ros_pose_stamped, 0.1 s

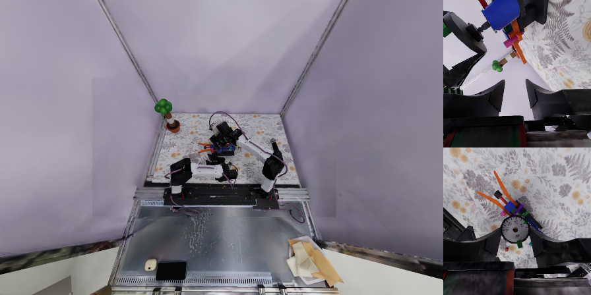R 313 18 181, 40 48 -78, 76 -65 -1, 70. L 210 86 152, 87 31 -39, -47 26 -84, 50. Camera -175 -4 972, 50 0 -87, 1 -100 0
right_pose: {position: {x: 0.3130, y: 0.0181, z: 0.1813}, orientation: {x: -0.858, y: -0.391, z: -0.301, w: 0.145}}
right_gripper: {position: 0.0695}
left_pose: {position: {x: 0.2095, y: 0.0861, z: 0.1523}, orientation: {x: -0.567, y: 0.609, z: -0.218, w: 0.510}}
left_gripper: {position: 0.0501}

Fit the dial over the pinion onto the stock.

right_pose: {position: {x: 0.3151, y: 0.0193, z: 0.1831}, orientation: {x: -0.854, y: -0.391, z: -0.312, w: 0.143}}
right_gripper: {position: 0.0279}
left_pose: {position: {x: 0.2096, y: 0.0859, z: 0.1522}, orientation: {x: -0.567, y: 0.609, z: -0.217, w: 0.510}}
left_gripper: {position: 0.0503}
